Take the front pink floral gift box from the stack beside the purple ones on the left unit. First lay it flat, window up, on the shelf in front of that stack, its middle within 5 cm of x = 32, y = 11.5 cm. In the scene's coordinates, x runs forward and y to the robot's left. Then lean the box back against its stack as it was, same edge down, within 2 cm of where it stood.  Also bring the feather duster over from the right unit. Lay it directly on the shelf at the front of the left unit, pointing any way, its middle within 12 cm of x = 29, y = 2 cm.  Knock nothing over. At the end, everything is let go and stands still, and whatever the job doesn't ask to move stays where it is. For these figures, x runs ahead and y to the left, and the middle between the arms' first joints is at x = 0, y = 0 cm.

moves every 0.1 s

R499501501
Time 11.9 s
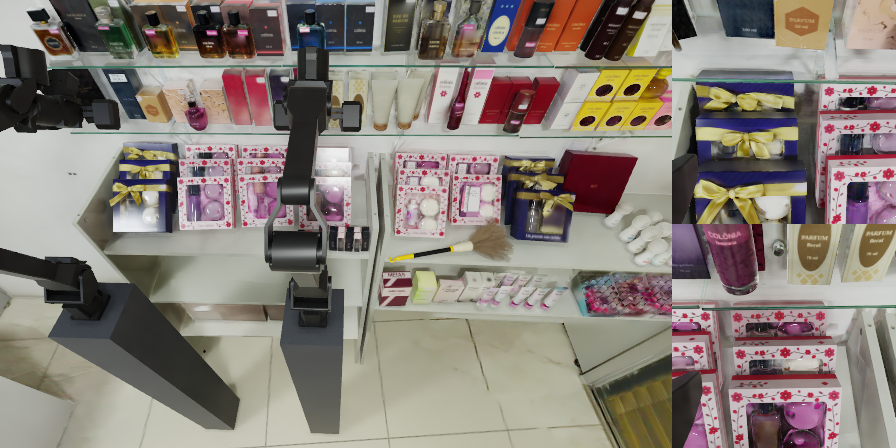C550 R489619429505564577600498495086 L357620431500565576600499500087

R498503504500501502500
R495506508500502504500
R491510512500503506500
R487512515501504508500
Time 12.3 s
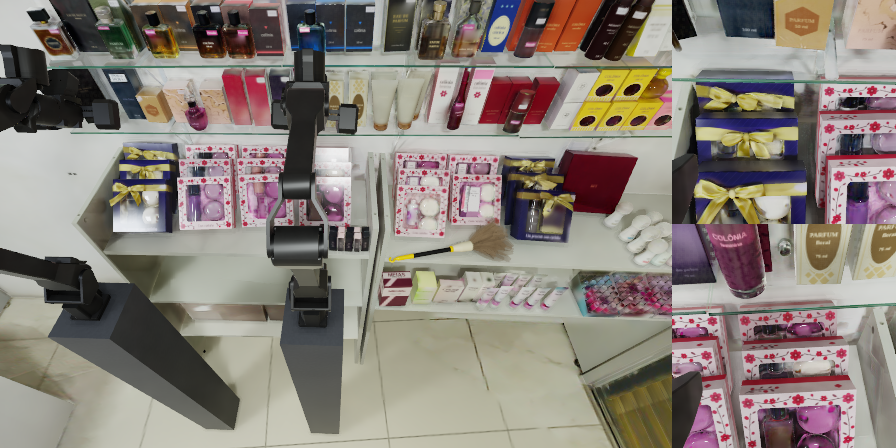C550 R487622432504564577600504492086 L357620431500565576600499500087

R485516517501505510500
R481519518500506512500
R477522519500507514500
R474524520500507515500
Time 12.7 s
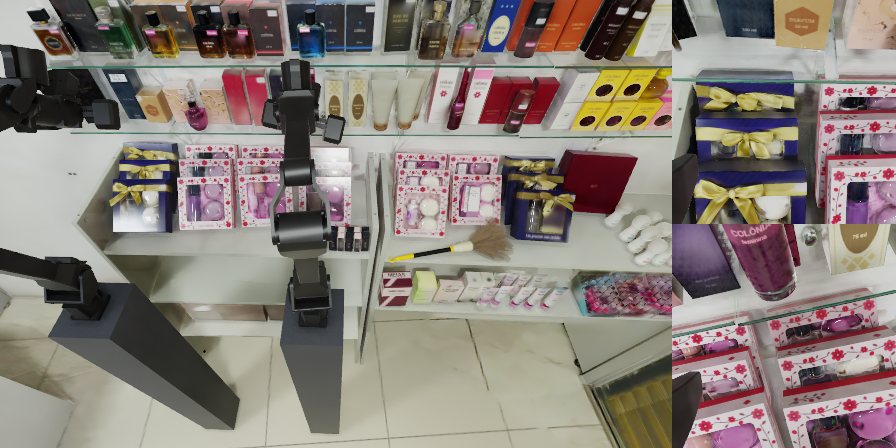C550 R478631439500564577597520483086 L357620431500565576600499500087

R471527520500508515500
R468530518500508516500
R465532516500509518500
R464534513499509519500
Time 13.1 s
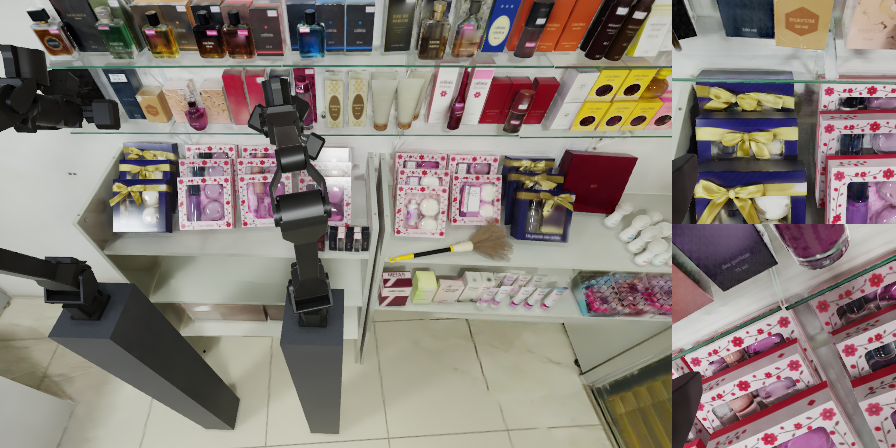C550 R465644446495564577587540472086 L357620431500565576600499500087

R461535510499509519500
R460536507499509519500
R459537503498510519500
R459537499498510519500
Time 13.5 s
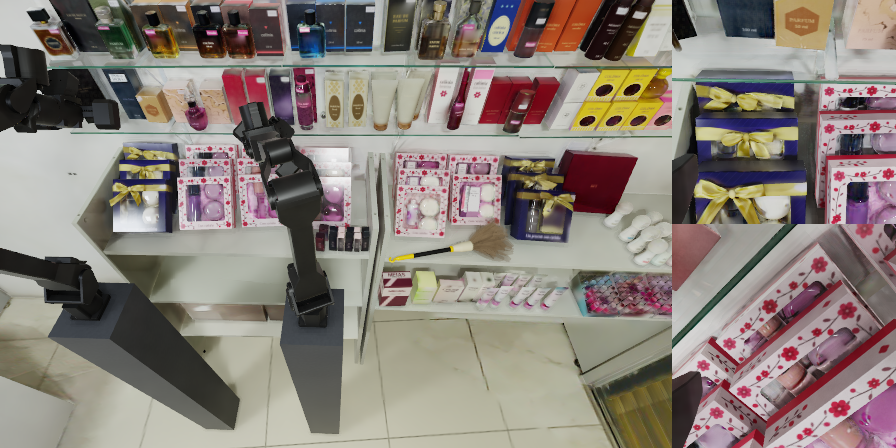C550 R449659447490564576569559459086 L357620431500565576600499500087

R461536495498509519500
R463535492498509519500
R464535488497509518500
R467533486497509518500
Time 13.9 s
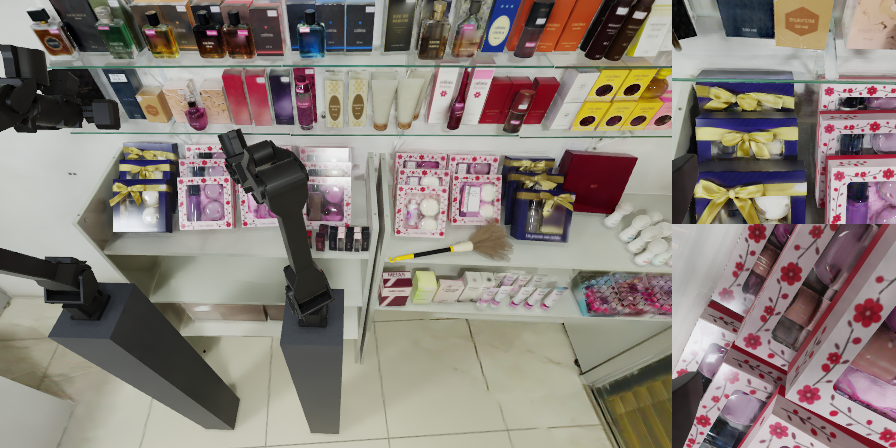C550 R435673443485563576547572449086 L357620431500565576600499500087

R469532484496508517500
R473529484497508517500
R476527483497507515500
R479524482497506514500
